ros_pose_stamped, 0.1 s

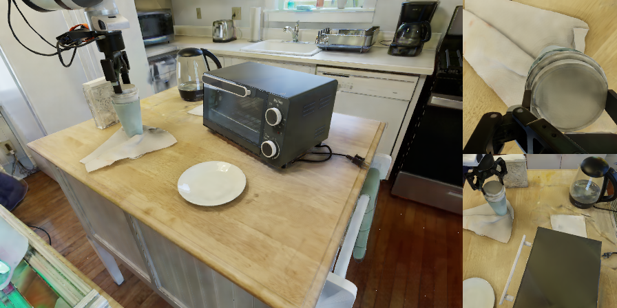R 489 157 175, -1 -1 -100, 82 57 -1, 78. Camera 24 -564 413, 70 47 -54, 54 -84 -4
pose: {position: {x: 0.4885, y: 0.1568, z: 0.1752}, orientation: {x: -0.463, y: -0.886, z: 0.006, w: 0.002}}
gripper: {position: 0.0780}

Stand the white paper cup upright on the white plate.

pose: {position: {x: 0.4863, y: 0.1572, z: 0.2397}, orientation: {x: -0.463, y: -0.887, z: 0.000, w: 0.003}}
gripper: {position: 0.0781}
